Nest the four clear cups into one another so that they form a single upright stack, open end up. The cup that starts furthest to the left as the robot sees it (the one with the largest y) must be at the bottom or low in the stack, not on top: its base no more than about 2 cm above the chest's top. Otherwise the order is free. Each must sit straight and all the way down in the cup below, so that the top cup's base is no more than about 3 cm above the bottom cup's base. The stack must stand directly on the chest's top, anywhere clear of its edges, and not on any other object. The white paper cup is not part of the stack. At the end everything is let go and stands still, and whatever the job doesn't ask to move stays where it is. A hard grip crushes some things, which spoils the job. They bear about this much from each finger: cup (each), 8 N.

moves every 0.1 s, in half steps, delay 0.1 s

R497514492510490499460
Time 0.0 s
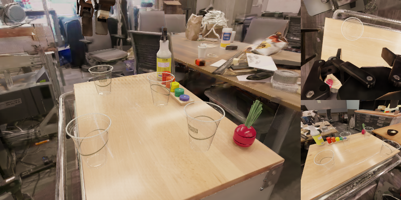C528 R471518349494597477445516582086e403429271

R497528486518480497460
R492552470524474496462
R485568455526474496472
R481570449526476496482
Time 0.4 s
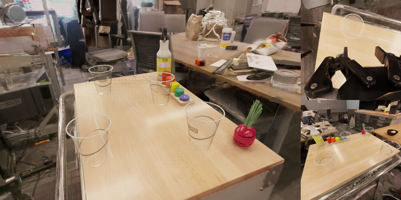C528 R472524347497599484438511577053e401429268

R479574449526476496492
R477574453526476496500
R477572457526476496500
R480552469520482497500
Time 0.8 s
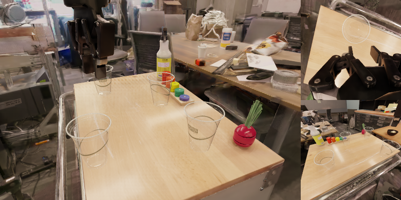C528 R471536341500600494430504571045e396430262

R482544477514488499500
R487536487510492499500
R489532493508494499500
R492530495508496499500
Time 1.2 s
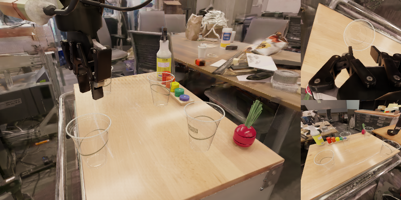C528 R469543337500600497427502568045e394430259

R494526496506496500500
R496522498506498500500
R496518500
R498518502
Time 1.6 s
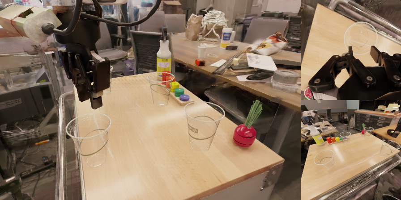C528 R469546336501600498427502568045e394430259

R498520502
R500520502
R500514504
R500508504
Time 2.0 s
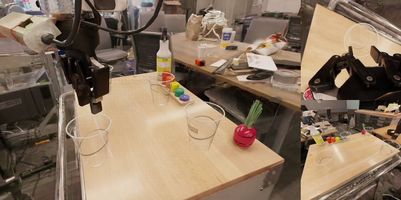C528 R468549336501600498427502568045e395430259

R500504506
R500502506
R500502506
R500502504
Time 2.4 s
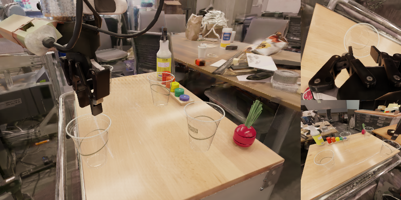C528 R468550336501600499427501568045e395430259

hold
hold
hold
hold
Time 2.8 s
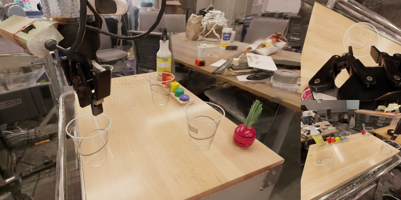C528 R468550336501600500426500568045e395430259

hold
R492510497
R484522495
R484540493
R486548495
R490550497
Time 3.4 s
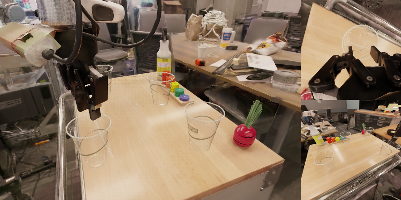C528 R467554336501600501426500567045e396430260

R494538498
R498530500
R500524502
R500522502
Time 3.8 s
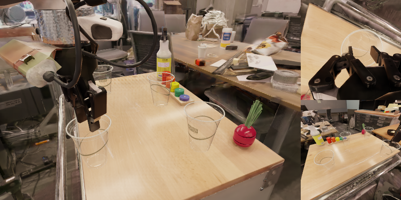C528 R466559335501600500426500567045e398429262

R500522502
R500520502
R498520502498500500510
R498520500498500500510
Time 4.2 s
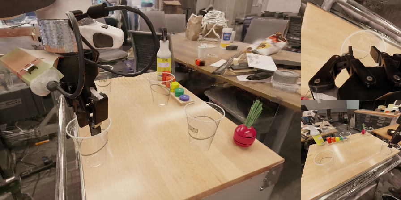C528 R466562335501600500426500567046e400429264

R498514502500500500507
R500508502
R500504502
hold
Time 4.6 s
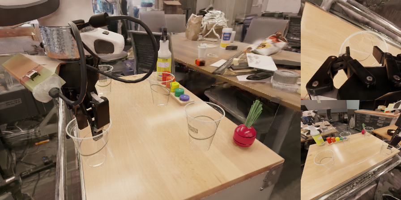C528 R466564335500600500426500567055e402429266

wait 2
R498506500
R498512500
R498516500
R498518500
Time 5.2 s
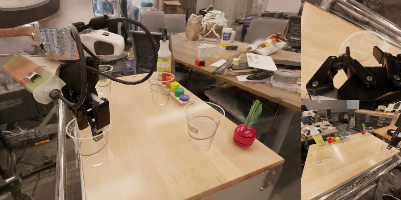C528 R466565335501600501426500567055e402429266

R500514500
R498510498
R498510498
R498508498
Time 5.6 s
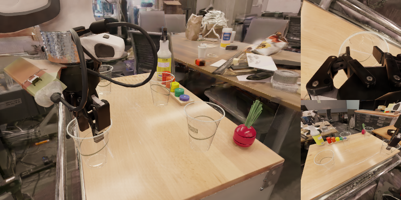C528 R466566336501600501426500567054e402429266

R498508498
R498508496
R498508498
R498508498
R498508498
R498506496
R500486498
R500468500
R500428500
R500388500
R499352512
R497334522
R492352531
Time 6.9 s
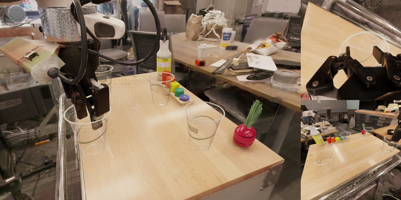C528 R466555337500600500426500567054e398429262

R488378537
R488420527
R491452515496506500500
R496472504496506500500
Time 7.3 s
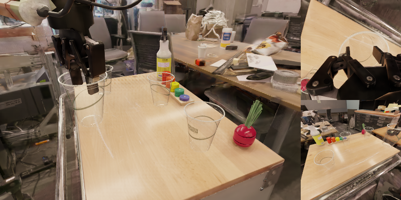C528 R465540342501600502424499565054e392431256

R498480498496506500500
R498480498496506500500
R498480498496506500500
R500480500496504500500
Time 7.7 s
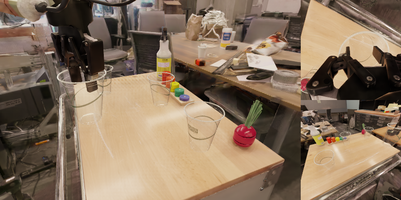C528 R465539342500600501425499566054e392431256

R500484500
R502490498
R502496496
R502500496
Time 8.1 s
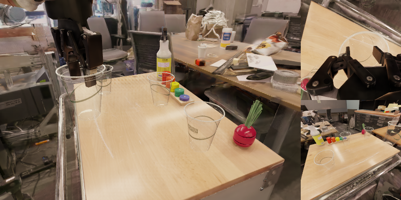C528 R465537343500600500426500567054e392431256

R502502496
R502502496
R502502496
hold
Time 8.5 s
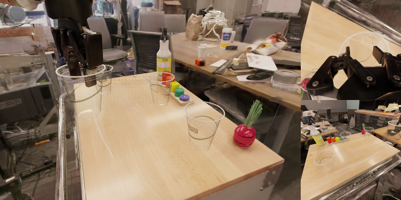C528 R465537342500600500426500567054e392431256

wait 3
R497490516
R492480535
R488474563
R486472585
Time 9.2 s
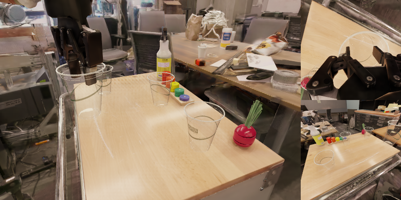C528 R464535345502600500426501567054e393431257

R483476603
R488488585
R490500591498502506500
R488506595501502508500
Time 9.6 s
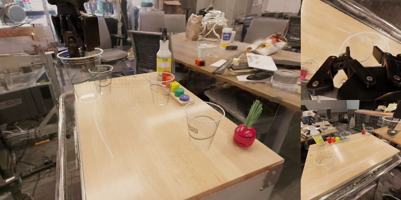C528 R462532356504600500426503567054e395430261

R487506607501502508500
R488506593501502508500
R488508599501500508500
R487508603501500508500
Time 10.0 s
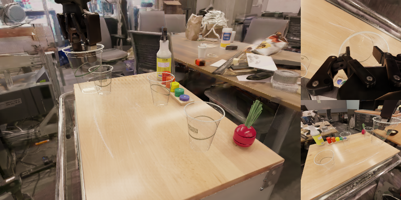C528 R460532365504600500426503567054e399429268

R485506611500502506500
R488508595500502506500
R488508597500500506500
R490508599
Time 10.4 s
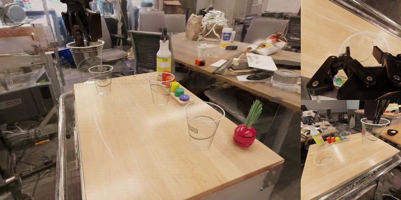C528 R458531378503600500426502567054e404429276

R489508607
R492508591
R492510593
R492510597
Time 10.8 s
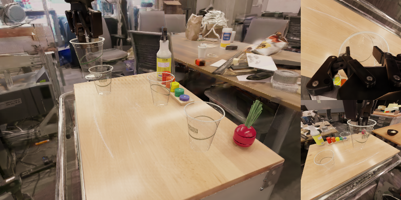C528 R455531390502600501426501567054e409430283

R491508607
R494510591
R494512593
R494512597
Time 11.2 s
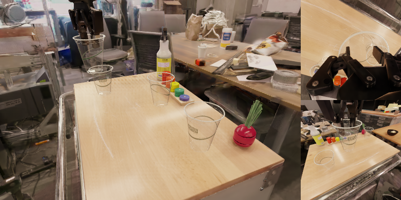C528 R453531401502600501426501567054e414433292

R491510605
R492510591
R492514587
R495516578
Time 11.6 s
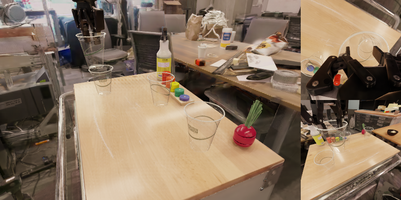C528 R451531414502600501426501567054e418437301

R497516572
R496516564
R498514556
R497514548
